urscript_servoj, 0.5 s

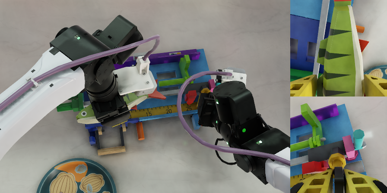R joints 27 73 37 -9 13 28, 327 -185 110, 72 11 -68, -4 -98 -20, 11. L joints -40 111 104 -74 4 30, 300 36 150, 6 -14 -99, -94 -34 -1, 53. Camera 3 2 859, 40 -5 -91, -3 -100 4
servoj([0.4754, 1.2662, 0.6490, -0.1549, 0.2275, 0.4962]) # right
rq_move(225) # right
servoj([-0.7024, 1.9415, 1.8115, -1.2932, 0.0712, 0.5182]) # left
rq_move(110) # left

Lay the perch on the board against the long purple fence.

rq_move(233) # right
servoj([-0.6164, 2.2502, 2.2076, -1.4046, 0.1011, 0.7038]) # left
rq_move(122) # left
